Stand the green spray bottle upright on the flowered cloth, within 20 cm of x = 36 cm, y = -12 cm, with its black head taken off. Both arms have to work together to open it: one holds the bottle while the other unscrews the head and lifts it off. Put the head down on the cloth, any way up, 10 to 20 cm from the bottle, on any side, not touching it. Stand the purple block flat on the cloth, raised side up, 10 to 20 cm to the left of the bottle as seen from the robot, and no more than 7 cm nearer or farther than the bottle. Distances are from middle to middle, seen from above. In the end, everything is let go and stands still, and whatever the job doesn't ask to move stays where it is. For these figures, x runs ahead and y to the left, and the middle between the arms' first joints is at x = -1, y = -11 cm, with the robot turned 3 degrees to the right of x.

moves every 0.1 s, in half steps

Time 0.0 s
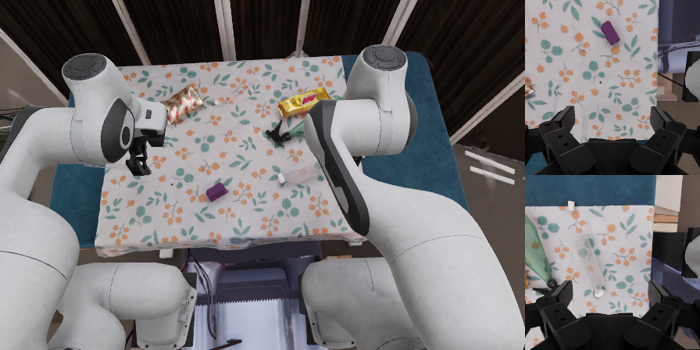C569 R549696338502600497504497400085e551609222 L426697335500600497500497400085e426610219

R493518522502496496500 L516524499500492500500
R484538545504492492500 L532546499502484500500
R477556565507486486500 L548570498502478500500
R479560557503488486500 L548568496500480500500
R477570559501486486500 L552576494500480498500
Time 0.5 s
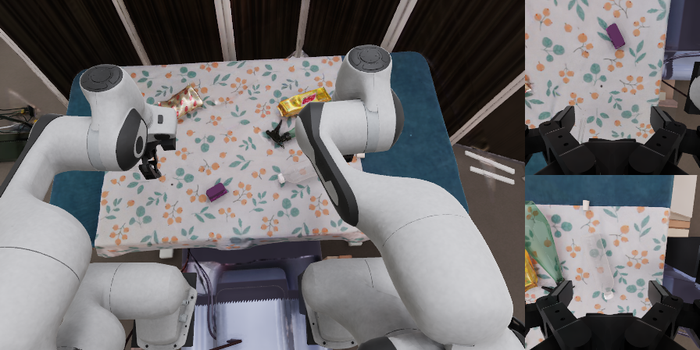C569 R547699345505600502508502400085e550607227 L430702335499600499507499400085e427610220

R477572563501486484500 L554580496500478498500
R475572573503486484500 L560586499500474498500
R477558561501490486500 L550574496498478498500
R475558565501490486500 L552576496498478498494
R475558571503490484500 L554578496498478496494
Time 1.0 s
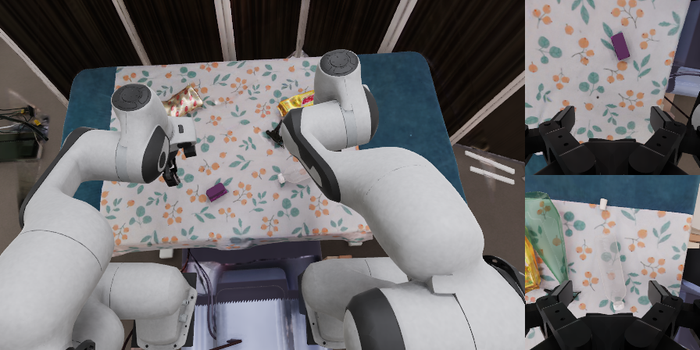C569 R543710355512599505516503401085e548603241 L438714335498600500520501402085e428608224

R472564579505488484500 L560584497500474496494
R477556565503490486500 L552572496498480496500
R477562569501490486500 L552576494496478498489
R479564573501490484500 L554578494496476496489
R476568583501488484500 L560586495496474496489
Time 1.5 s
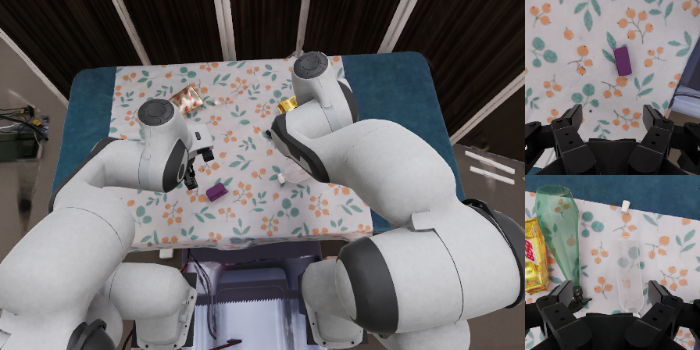C569 R539719366522597510525504403085e547602258 L447726335499600502535502406068e430605233

R481558569501490488500 L552574494496480496500
R479562573501490488500 L554578492496478498488
R480564577501490486500 L556580495496476496488
R478566581503490484500 L558584493496474496488
R479560569501492488500 L550576492494478496500
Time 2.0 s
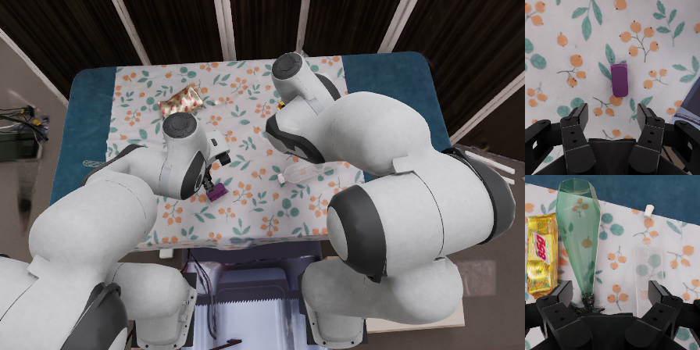C569 R535728378530595513533503405085e546604275 L455738335499600502547503412056e433603245

R479558565500492490500 L534556492494486496500
R483552557500492490500 L520534495494492496500
R484544551502494490500 L512518499496494498500
R484540545502494492500 L510508500
R484534537500496494500 L508506502
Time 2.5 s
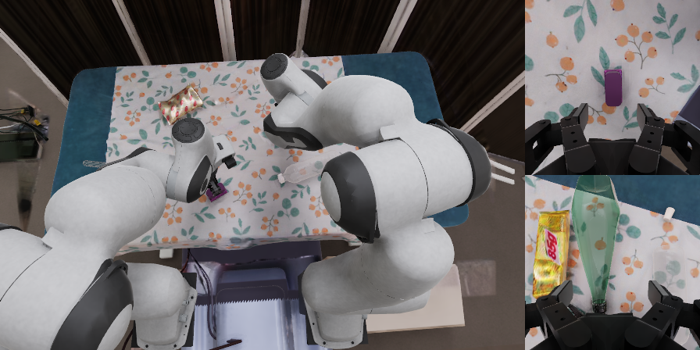C569 R533736386534593515537501407085e545608287 L458743334499600501551501414056e433602252

R485530531500496494500 L508506500
R487526527500496494500 L506506500
R489524526500498494500 L506508500
R489524524500498494500 L504506500
R491522522500498492500 L502506500
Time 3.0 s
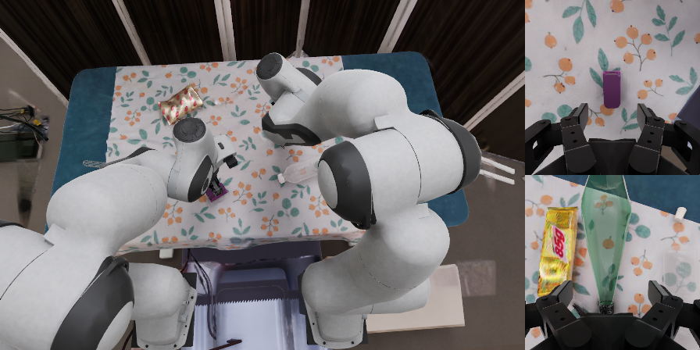C569 R531738390535592516540501408085e545610292 L459743334500600500552500414056e434602252

R493520518500498494500
R495518514500500494500
R498514510
R500510508
R500510506
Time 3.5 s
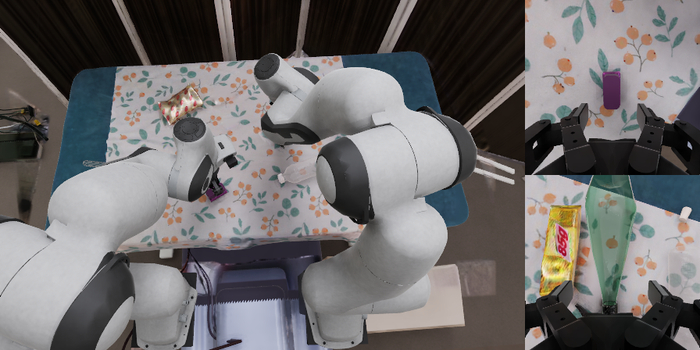C569 R531740391536592516540501409085e544611294 L459744334500600499552500415056e434602254

R500510506
R500510504
R500508504
R502504504
hold
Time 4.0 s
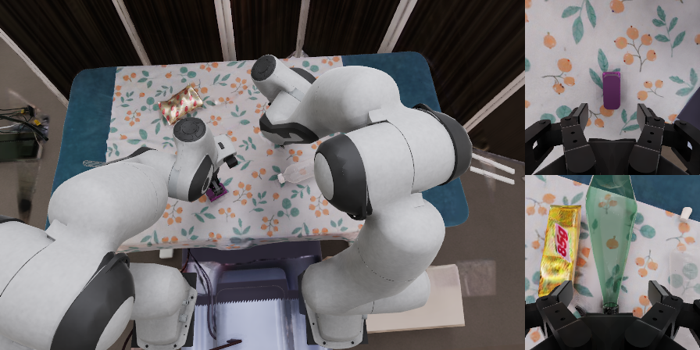C569 R530741391538591516540500408085e544612295 L459744334500600499552500415056e434602254

hold
hold
hold
R500498496
R500498496
R500498496
R500498496
R500498496
R500498496
R500498496
R500498496
R500498496
R500498496
R500498496
R500498496
R500498496
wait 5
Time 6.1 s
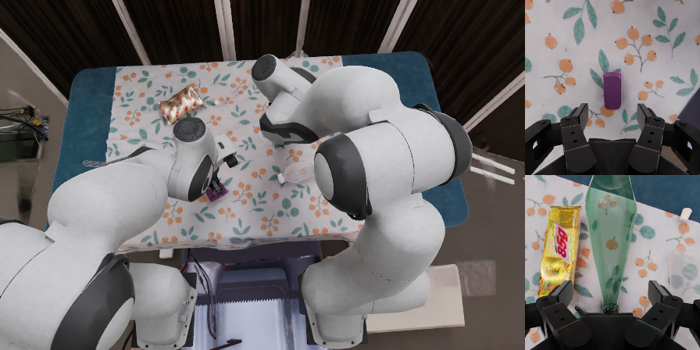C569 R531741391538591516540500408085e544612295 L459744335500600500552500415056e434602253

hold
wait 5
R510524508 L502528502
R519546515 L504558502500498500500
R529568521 L504588504
R525568523 L506586504
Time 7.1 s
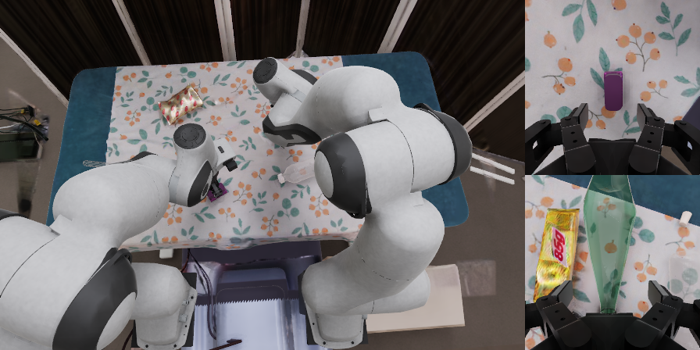C569 R533742391539591517540499409085e544612296 L458746334499600502552502414056e434602255

R527580525 L508602504494496498500
R525584529 L512608509494496496500
R525582533 L514612511494496496500
R520576535 L516604509494496496500
R518572537 L516578509492496494500
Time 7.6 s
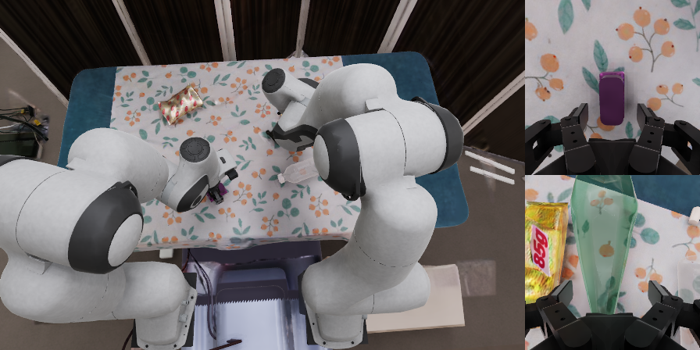C569 R538755392539591516540498409085e545617303 L457762333498600502552503415056e432605276

R516564537 L517554513492496494500
R514558535 L517534513496498496500
R513552533 L517522513
R511548531 L513518513
R509542530 L512518511
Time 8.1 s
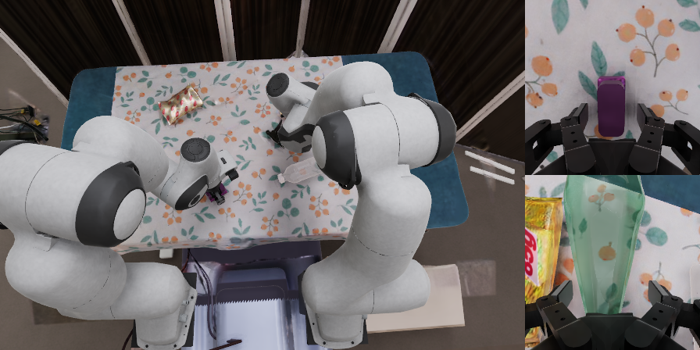C569 R541761394539591515540498408085e545621308 L458765334500600501553501415056e432607283

R509540528 L512518509
R509540528 L510518504
R509540528 L506514500
R507536526 L504510500
R505532526 L500502500
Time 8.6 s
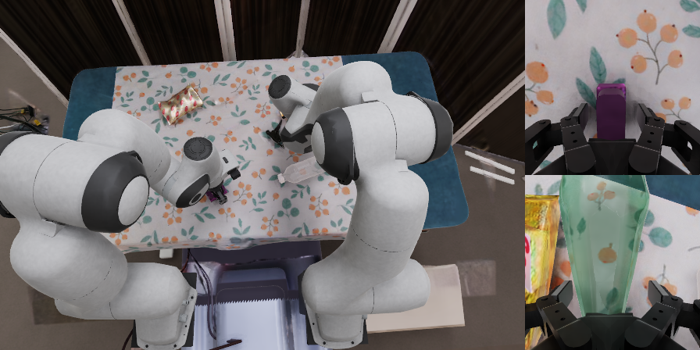C569 R542764394539591515540498408085e546623310 L459768335501600500553499415056e432609288

R503526524 L498496500
R501524524 L498492500
R501522524 L498492500
R501522522 L498492500
R501520520 L498492500
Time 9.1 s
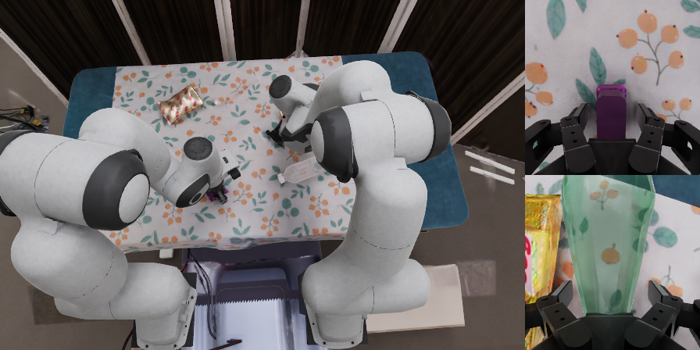C569 R542766396538591516540499408085e546624312 L459768335501600500553499415056e432609288

R501518514 L498492500
R500510508 L498492500
L498492500
R500496500 L498492498
R500492498 L498494498
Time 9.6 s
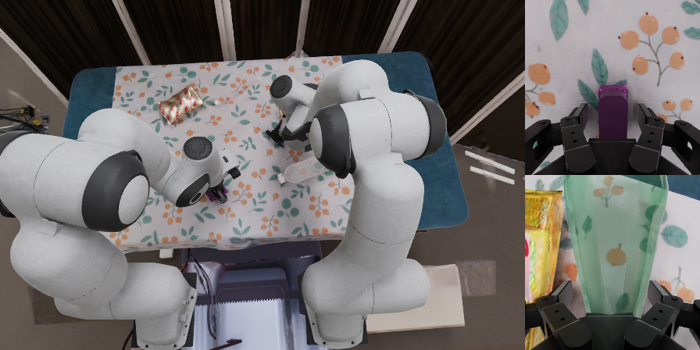C569 R542768398538591516540500408085e546626314 L459768336501600500553500415056e432609288

R500492496 L496496494
R500494496 L496498492
R500494496 L496500492
R500494496 L498502494
R500494496 L498502496
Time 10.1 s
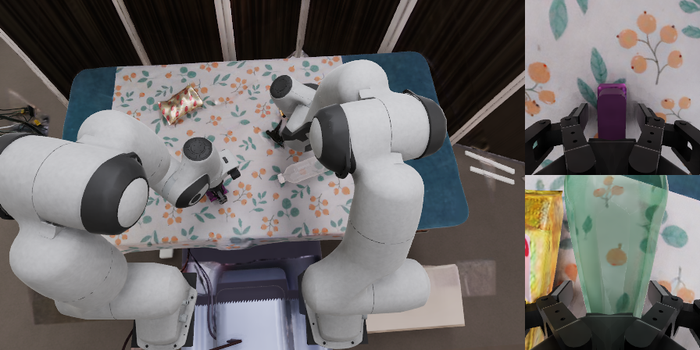C569 R542768398538591516540500408085e546626314 L459767335501600501553500415056e432609287

R500494496
R500494496
R500494496
R500494496
R500496494
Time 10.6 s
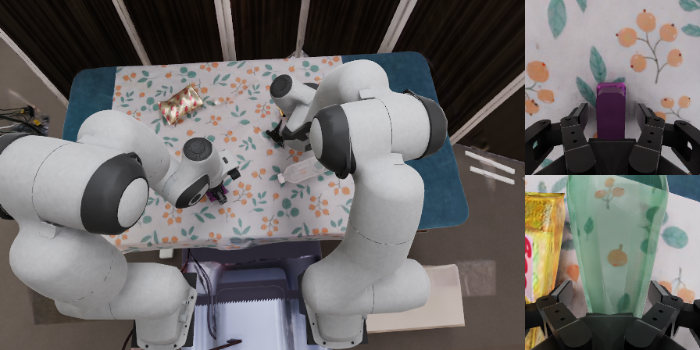C569 R542768398538591516540500408085e546626314 L459767335500600500553500415056e432609287

R500498494
R500500492
R500500494
R500500496
hold
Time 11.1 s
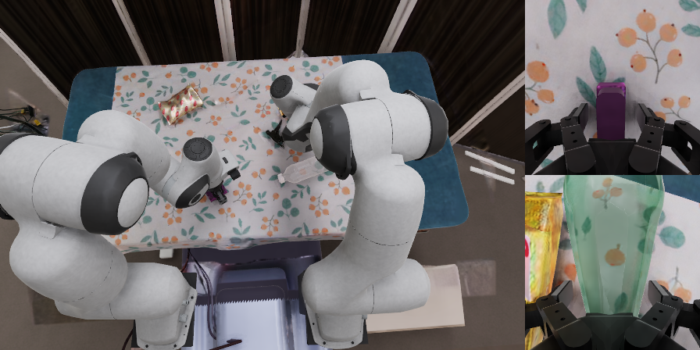C569 R542768397538591516540500408085e546625313 L459767335500600500553500415056e432609287

hold
hold
R500500500500500500460 L500500502500500500460
R500500500500500500460 L500500502500500500460
R500500500500500500460 L500500502498500500460
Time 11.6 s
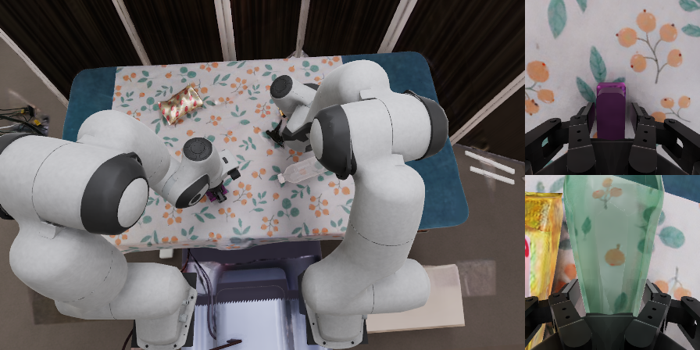C569 R542767397538591516540500408063e546625313 L459767335500600500553500415036e432609287

R500500500500500500460 L500500502498500500460
R500502500500500500460 L500500502500500500470
R500504500500500500460 L500500502500500500470
R500502502500500500460 L500500502500500500470
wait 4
L500470502
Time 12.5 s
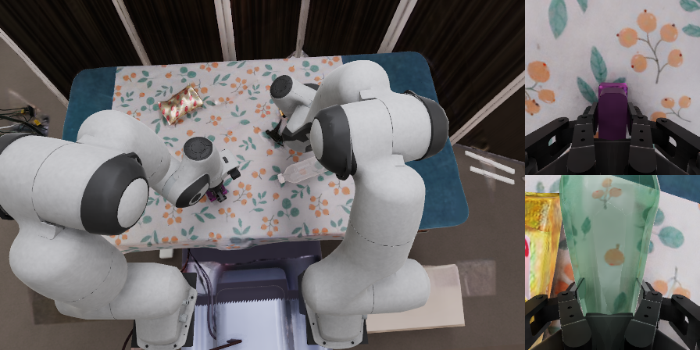C569 R542767397538591516540500408056e546625313 L459767335500600500553500415030e432609287

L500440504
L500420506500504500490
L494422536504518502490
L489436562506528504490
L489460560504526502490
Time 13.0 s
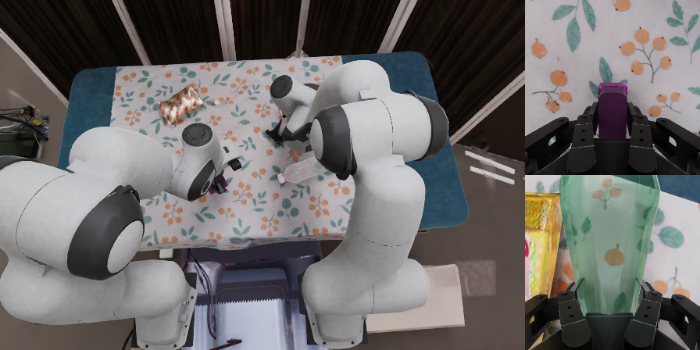C569 R542767397538591516540500408056e546625313 L460756339500600500548500412027e433605275

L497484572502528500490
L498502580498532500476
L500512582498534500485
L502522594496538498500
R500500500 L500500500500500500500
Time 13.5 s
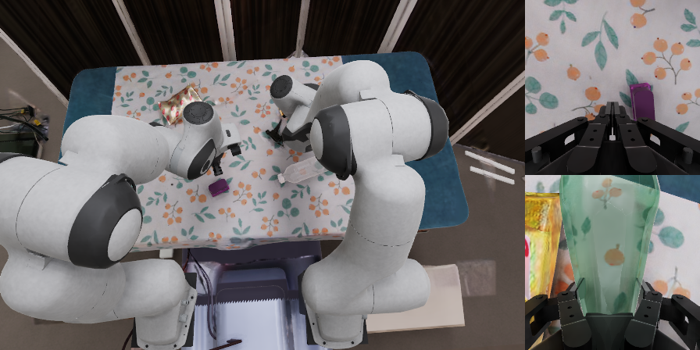C569 R542767397538591516540500408056e546625313 L460751352499600502532502405001e432605277

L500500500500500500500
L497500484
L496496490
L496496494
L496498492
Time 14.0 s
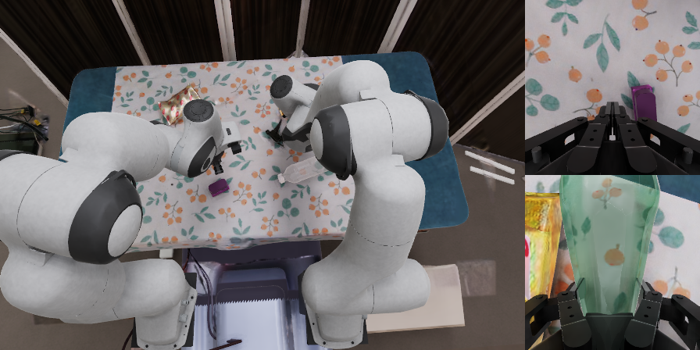C569 R542767397538591516540500408056e546625313 L461751352499600501533501406001e432605278

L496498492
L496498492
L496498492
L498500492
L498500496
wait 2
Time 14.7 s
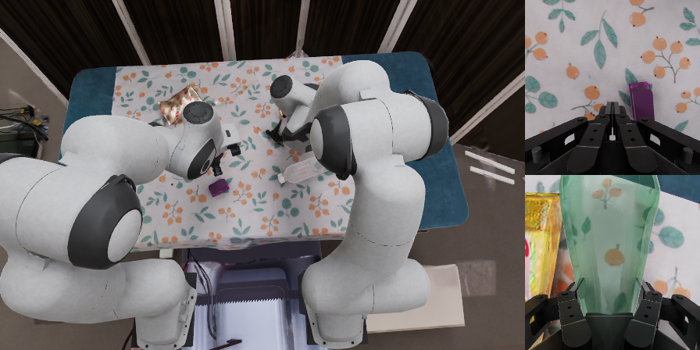C569 R542767397538591516540500408056e546625313 L460751351499600502533502405001e432605277

hold
hold
hold
L502504490500496500540
L503508476500490498540
L504510464498488498540
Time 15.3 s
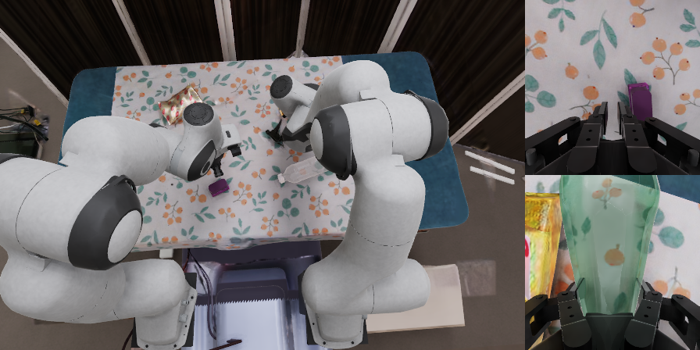C569 R542767397538591516540500408056e546625313 L460752350499600502535502406019e432605276

L502510458498486498540
L502506456498486498535
L502504456500484500524
L502504456500484500512
L502506456500484500500
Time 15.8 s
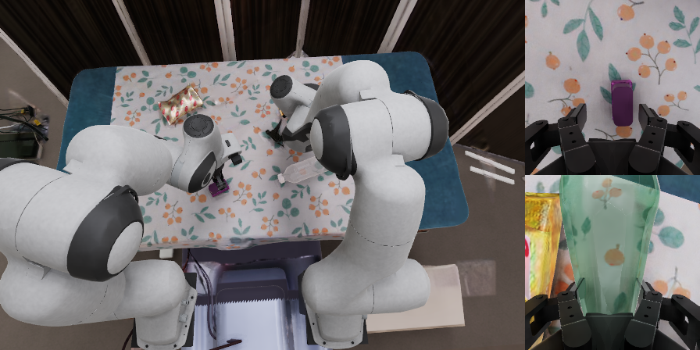C569 R542767397538591516540500408056e546625313 L461754342499600500543500410060e433604274

L501526468500488498500
L499540478500492498500
L501546488
L502552496
L504554502
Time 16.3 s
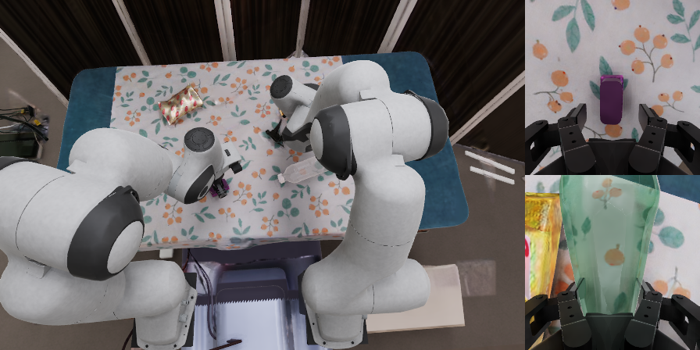C569 R542767397538591516540500408056e546625313 L460758338498600503547503412060e433605275

L506554504
L508552506494500496500
L510546506
L512542511
L511540513
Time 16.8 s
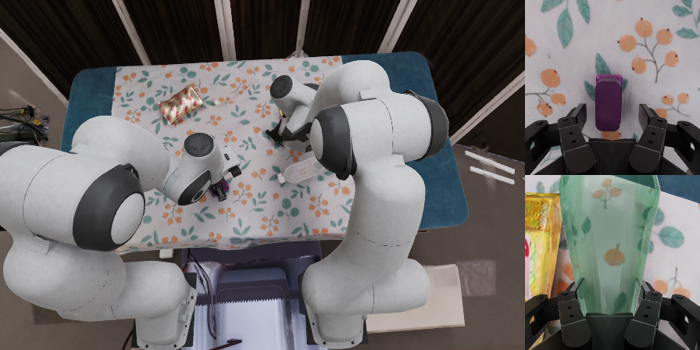C569 R542767397538591516540500408056e546625313 L460763337499600502548502412060e432607282

L509540512
L509534512
L507530512
L507524512
L507520512
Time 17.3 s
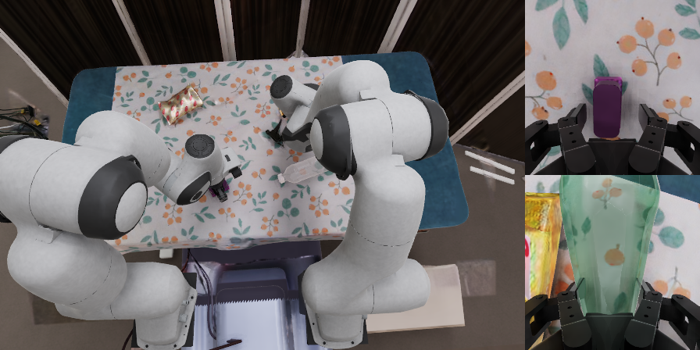C569 R542767397538591516540500408056e546625313 L460765337500600502548502412060e432608286

L505520512
L505520512
L506520510
L506516506
L504512502
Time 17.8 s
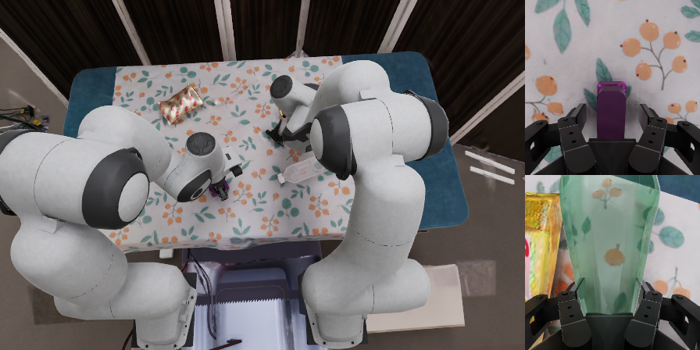C569 R542767397538591516540500408056e546625313 L461768338500600500548500412060e431610289

L502504500
hold
L498494500
L498492500
L496492500
L496492500
L496492500
L496492500
L496492500
L496492498
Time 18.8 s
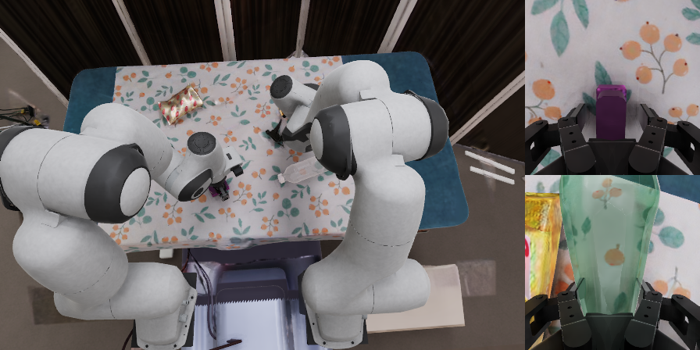C569 R542767397538591516540500408056e546625313 L461768339501600500547500412060e431610291

L496494498
L496496496
L496498494
L496500492
L498500494
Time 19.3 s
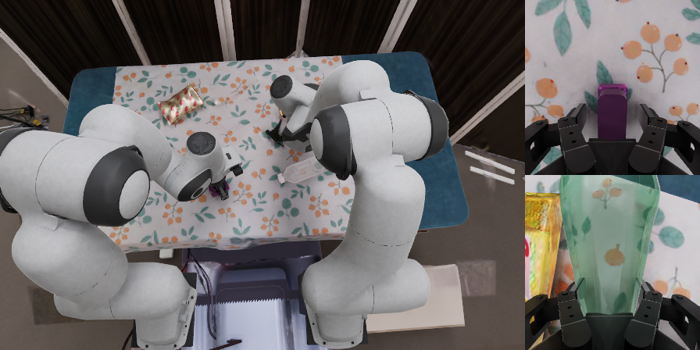C569 R542767397538591516540500408056e546625313 L461768339500600500547500412060e431610290

L498500496
hold
hold
hold
L500500500500500500460
L500500500500500500460
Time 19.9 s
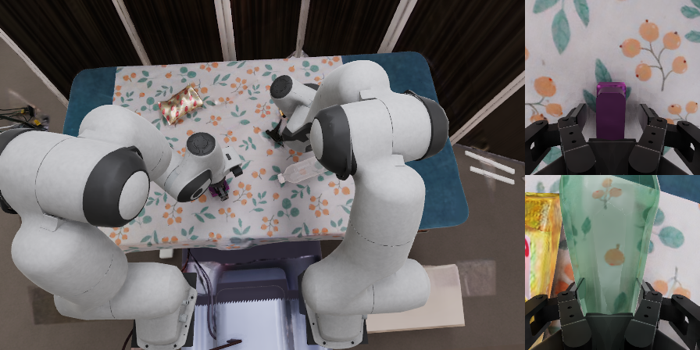C569 R542767397538591516540500408056e546625313 L461768338500600500547500412059e431610290

L502500500500500500460
L502500500500500500460
L502500500500500500469
L502502500500500500470
L502502500500500500470
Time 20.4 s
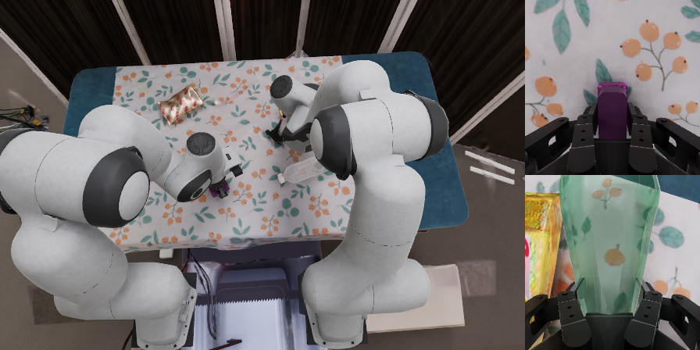C569 R542767397538591516540500408056e546625313 L461768338500600500547500412030e431610289

hold
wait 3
L498464502
L498426504
L497416530500512500490
L489416556504524502490
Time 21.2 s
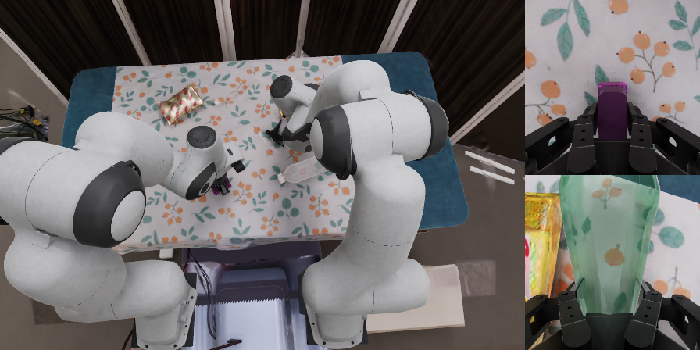C569 R542767397538591516540500408056e546625313 L462761340501600499546499411030e432607283

L484442579504532502490
L492470596502534500490
L502494588498530496490
L504510594496534496490
L506520598494536496490
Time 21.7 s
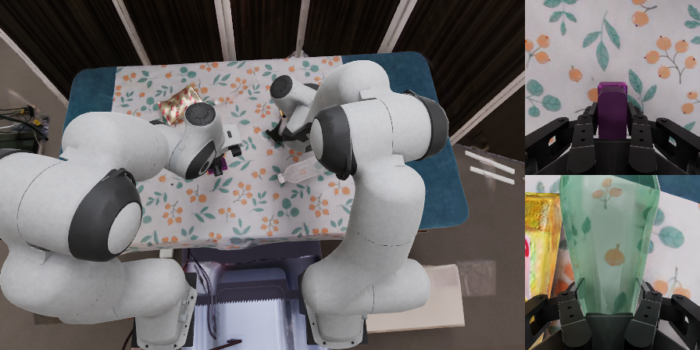C569 R542767397538591516540500408056e546625313 L460752352498600503530504405030e431606279

L508526592492534496490
L508546580492526494490
L507560564494522494490
L508570550494518494490
L508562536494514494490
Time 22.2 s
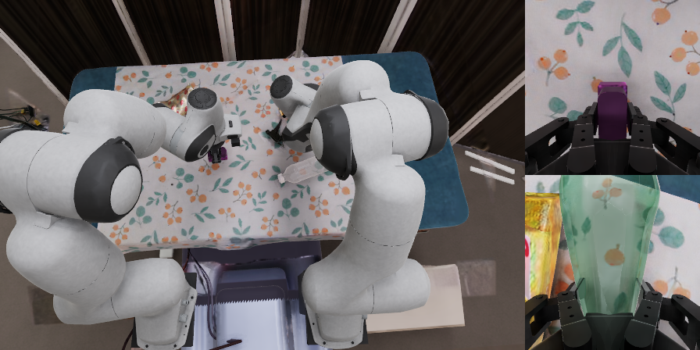C569 R542767397538591516540500408056e546625313 L459757364497600501514502401030e428610291

L511558529496510494490
L513550525498506494490
L513544521500506494490
L511540519500504494490
L511538517
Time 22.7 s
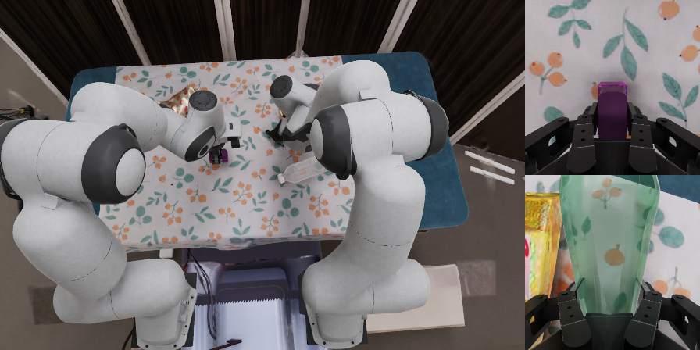C569 R542767397538591516540500408056e546625313 L460763365498600500511500401030e427614298

L511536517
L511538517
L511536517
L511532517
L511528517
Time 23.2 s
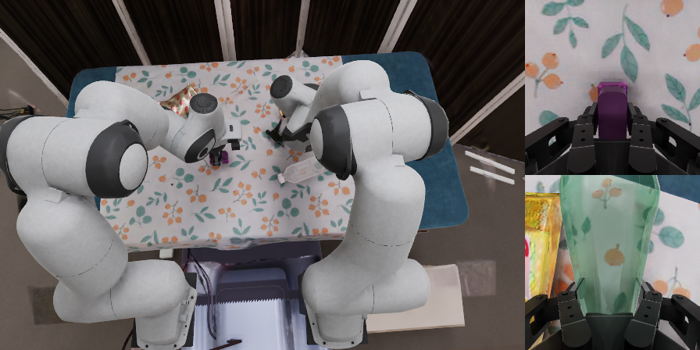C569 R542767397538591516540500408056e546625313 L460765365499600500511500401030e428615300

L511522517
L511520517
L509518516
L509518516
L509518514
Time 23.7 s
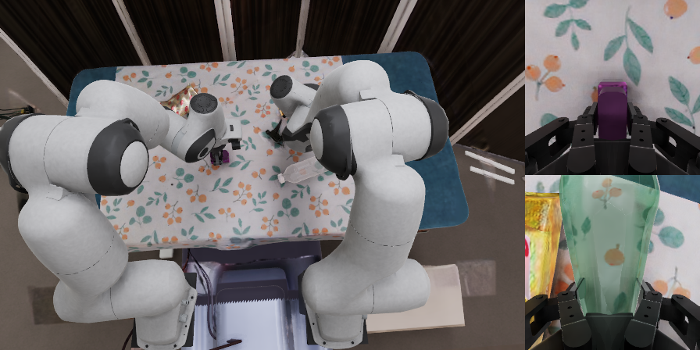C569 R542767397538591516540500408056e546625313 L460766366499600500511501401030e427616301

L506516510
L504510506
L502504502
hold
hold
hold
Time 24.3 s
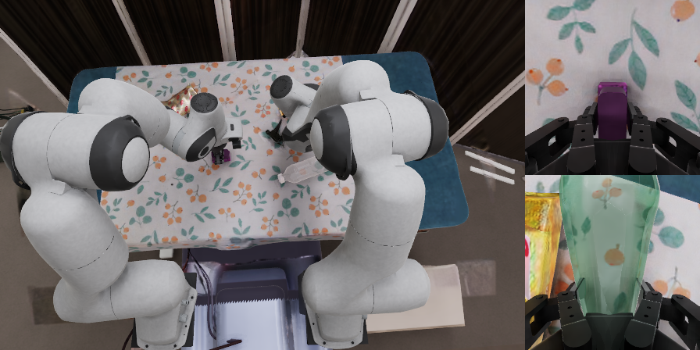C569 R542767397538591516540500408056e546625313 L461768368500600501511500401030e427618303

L500504498500500500522
L500504498500500500522
L500504498500500500522
L500502498500500500517
L500498500500500500506
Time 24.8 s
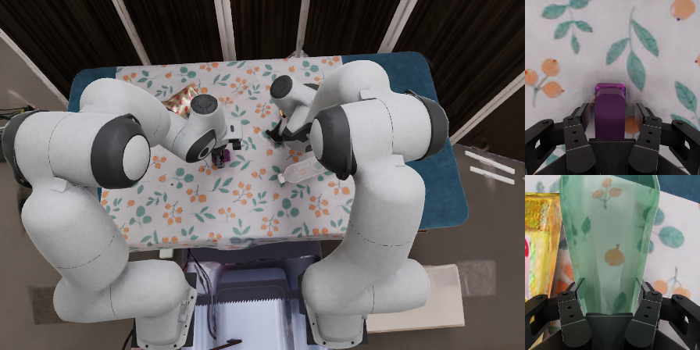C569 R542767397538591516540500408056e546625313 L461770367501600500511500401052e427618304

L500492502
L498488504
L498490502
L498490500
L498492496
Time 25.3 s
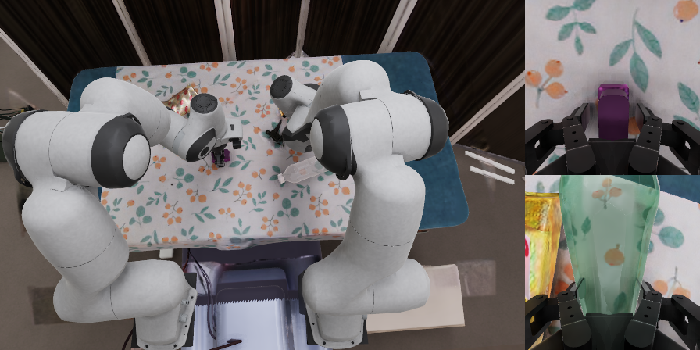C569 R542767397538591516540500408056e546625313 L461769368501600500511500401053e427618303

L498492496
L498492496
R498456498500500502490 L496444496
R496414498500502504490 L496398496
R482394489497504518490 L496368494500516502500
R471386477495508532490 L492354492500530502500
R464396462492510542490 L487360487502540502500
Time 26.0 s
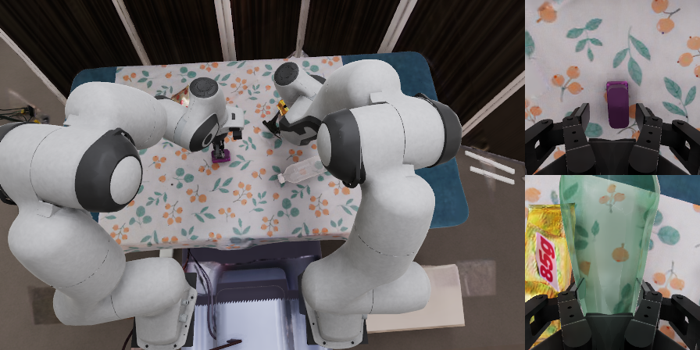C569 R539756398529595515536504407056e548620307 L463752370500600500502500400053e428611292

R460412452492510548490 L485372481500546500500
R458426450492510550490 L485384479500548500500
R454432450494510552490 L485390479498548500500
R454438454494508550490 L489396481498546500500
R454440458496508548490 L491398486498546498500
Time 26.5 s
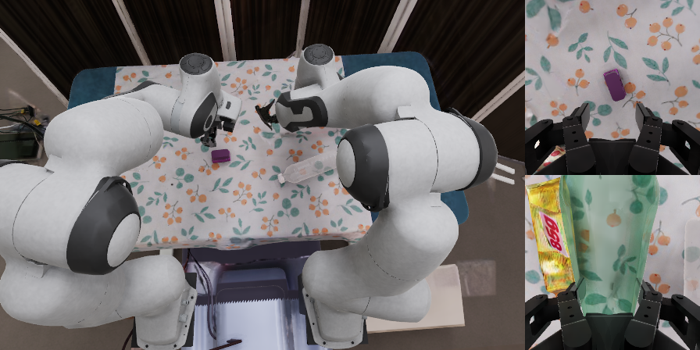C569 R531743392498600509525510404056e552612295 L461730369499600501473500404053e432604273

R463452466496506536490 L496420490500536498500
R463454466498506536490 L498420494498534496500
R460454464496506538490 L500420494498536496500
R463460466496504534490 L500434494496532496500
R462454464494504534490 L502424496498534496500
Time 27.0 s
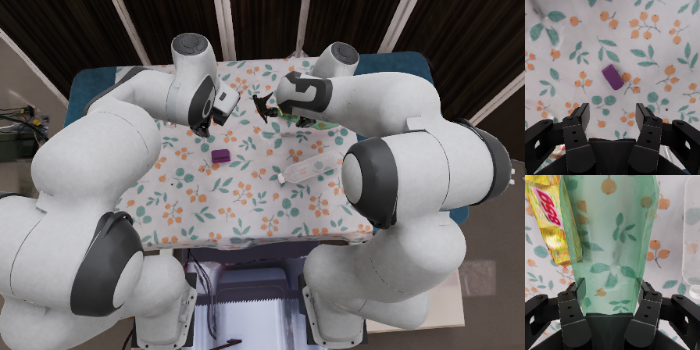C569 R525737389477597510517514402056e553609289 L461716368498600501454500411053e434603263

R458450464494504538490 L502418496498536494500
R459454466494502534490 L504430494498532494500
R457452466496502536490 L504422494498534494500
R454452464496504540490 L506418494498536494500
R455458466498502536490 L506430494496532494500
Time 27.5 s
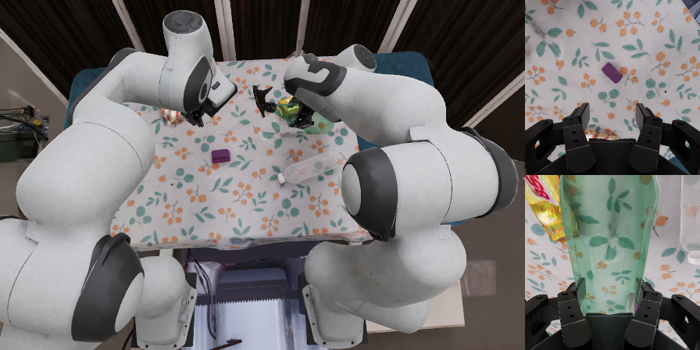C569 R519731385455589509507513401056e552607284 L460701368498600501435499424053e435602256

R454458466498504538490 L508424496496534494500
R450458466498504542490 L508420496496538494500
R453462470498502538490 L508434496496532492500
R449462470498504542490 L514430497496536492500
R445462469500506546490 L518428497496542492500
